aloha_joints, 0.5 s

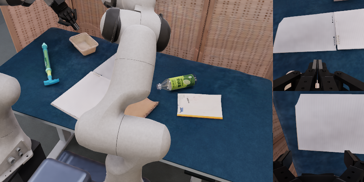R joints 9 49 21 -63 -14 118 83, 739 63 204, 12 12 -99, -98 18 -10, 85. L joints 12 29 9 -91 -41 101 95, 639 317 221, -1 -63 -78, -97 20 -15, 1. Camera -378 -445 884, 68 28 -67, 38 -93 0
[0.205, 0.513, 0.153, -1.593, -0.716, 1.763, 1.650, 0.01, 0.162, 0.851, 0.372, -1.096, -0.240, 2.064, 1.448, 1.00]

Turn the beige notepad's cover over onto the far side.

[0.205, 0.513, 0.153, -1.593, -0.716, 1.763, 1.650, 0.00, 0.163, 0.853, 0.370, -1.099, -0.240, 2.066, 1.453, 1.00]
